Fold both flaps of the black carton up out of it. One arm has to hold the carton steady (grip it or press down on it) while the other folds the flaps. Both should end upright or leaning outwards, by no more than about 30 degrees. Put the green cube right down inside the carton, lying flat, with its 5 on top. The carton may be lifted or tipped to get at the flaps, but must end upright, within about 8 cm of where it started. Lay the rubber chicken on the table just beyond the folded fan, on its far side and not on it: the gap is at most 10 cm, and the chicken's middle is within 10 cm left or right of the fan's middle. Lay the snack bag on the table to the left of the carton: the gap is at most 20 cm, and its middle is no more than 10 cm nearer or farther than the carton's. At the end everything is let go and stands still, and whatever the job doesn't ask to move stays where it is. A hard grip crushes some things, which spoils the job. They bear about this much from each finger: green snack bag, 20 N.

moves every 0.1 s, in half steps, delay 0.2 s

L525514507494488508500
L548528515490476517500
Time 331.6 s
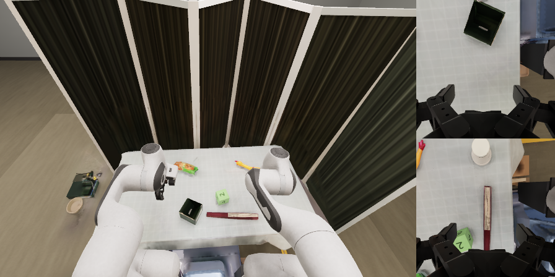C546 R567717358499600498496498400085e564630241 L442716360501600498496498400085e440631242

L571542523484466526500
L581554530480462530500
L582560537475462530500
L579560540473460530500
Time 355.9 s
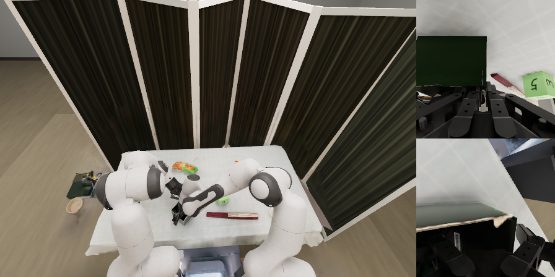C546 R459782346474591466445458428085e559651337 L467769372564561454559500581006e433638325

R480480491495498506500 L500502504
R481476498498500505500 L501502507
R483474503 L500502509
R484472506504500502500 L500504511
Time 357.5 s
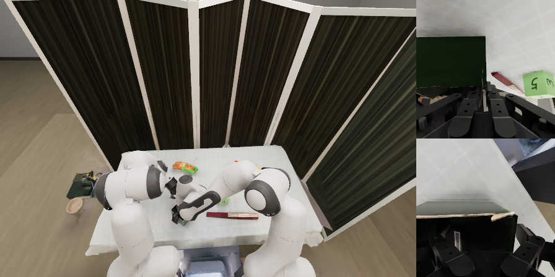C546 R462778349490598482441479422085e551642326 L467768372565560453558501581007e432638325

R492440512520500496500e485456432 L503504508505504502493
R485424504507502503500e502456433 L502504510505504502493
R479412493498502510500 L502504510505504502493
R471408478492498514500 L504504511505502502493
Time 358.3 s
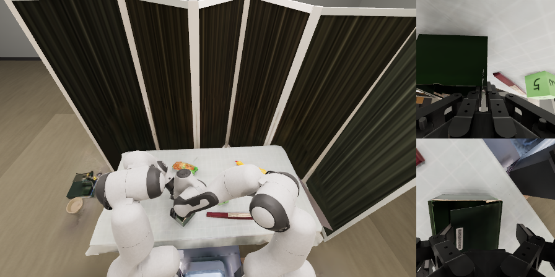C546 R460761350488598482440478423085e552633314 L467768371564560452559502581007e432638325

R486478478491498509500 L501502512505500502494
R500490496496500505500 L500502509
R503496499497500503500 L499502508
R501498498497500503500 L499502508
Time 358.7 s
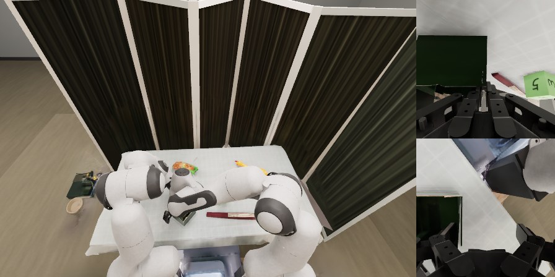C546 R453754340480594473443466425085e554632311 L468769372564560452559501580006e433638325

R498498495496500505500 L499502506
R496498494496502505500 L499502506
L498502505
R503504503 L498502504
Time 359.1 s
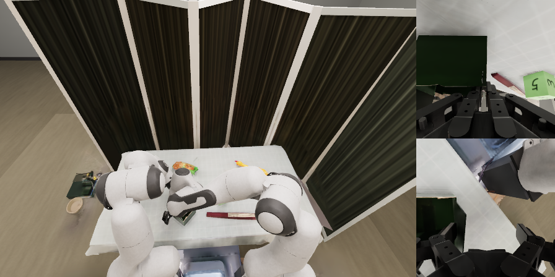C546 R451753339478593471444464426085e554632311 L468769372564561453559501580006e433638325

R506506507 L498502504
R507506508 L498502504
R507506508 L498502504
R507506508 L498502504
R506506507 L498502504
R503506503 L498502504
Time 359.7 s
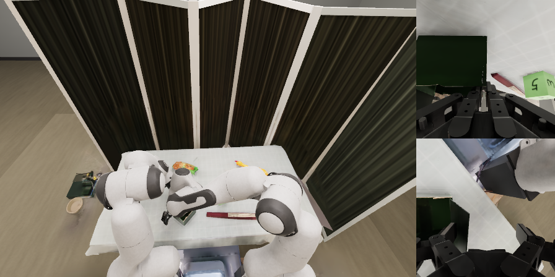C546 R451753338478593470444463426085e554632311 L468769372564561453559501580006e433638325

R499504502 L498502504
R497502501 L498502504
R496502500 L498502504
R497500503 L498502504
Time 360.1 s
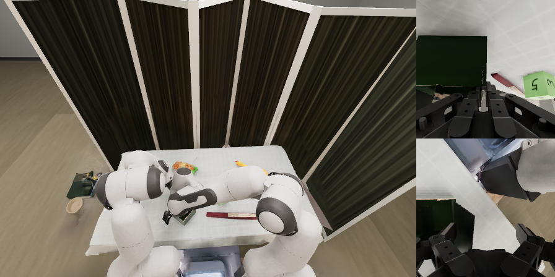C546 R452753339478593470444462426085e555632311 L468769372564561453559501580006e433638325

R497500503 L498502504
L498502504
L498502504
L498502504
